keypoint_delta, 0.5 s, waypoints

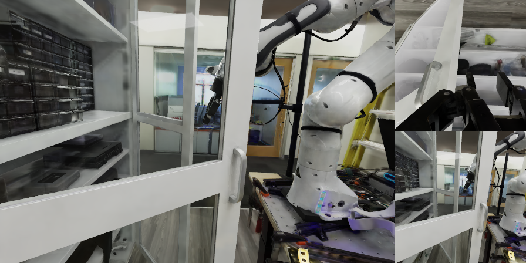R 41 94 706, -36 93 5, 1 6 -100, 31. Camera 126, 1 20 98, 100 -5 0

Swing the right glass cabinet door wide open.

R443495428515491544483499540
